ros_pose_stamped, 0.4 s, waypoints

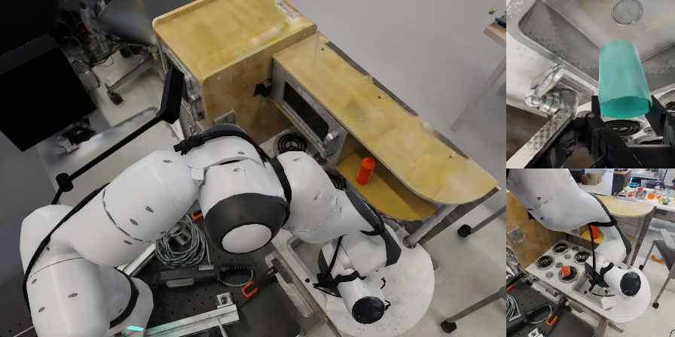R 584 -168 84, 39 45 -80, -77 64 -1, 48. Camera 181 -303 1152, 27 42 -86, 84 -54 0
pose: {position: {x: 0.5842, y: -0.1682, z: 0.0835}, orientation: {x: -0.404, y: 0.859, z: 0.130, w: 0.287}}
gripper: {position: 0.0476}

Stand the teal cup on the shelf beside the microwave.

pose: {position: {x: 0.5806, y: -0.1630, z: 0.0916}, orientation: {x: -0.401, y: 0.859, z: 0.139, w: 0.287}}
gripper: {position: 0.0076}
